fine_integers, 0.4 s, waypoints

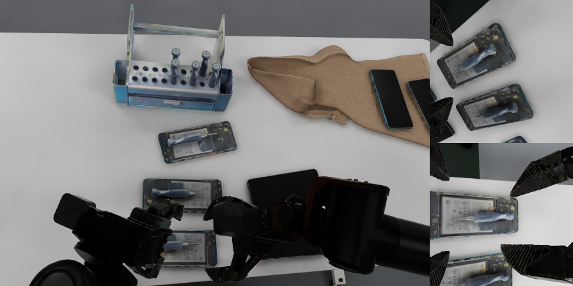R 293 95 29, 0 56 -83, 100 -3 -2, 94. L 299 154 78, 14 -38 -92, 88 -38 29, 74. Camera 152 207 889, 38 -16 -91, -6 -99 15
29341,9459,2901,-19105,-18419,-5682,9420,29939,15430,7768,23141,14566,-1148,7377

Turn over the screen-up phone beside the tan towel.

31418,4582,6951,-17778,-16725,-6239,9392,32572,12052,8089,25964,8871,220,9417
